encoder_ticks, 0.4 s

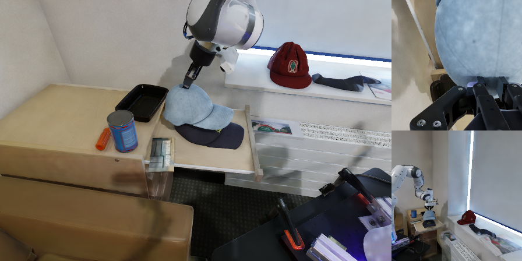R joints -5 32 18 -117 15 164 -55, 655 164 81, 25 27 -93, -75 66 -1, 17. Camera 70 425 438, 67 -35 -66, -43 -90 6
1987,2410,2258,722,2217,3920,1419,17

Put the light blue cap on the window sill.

1987,2396,2255,710,2216,3910,1423,0
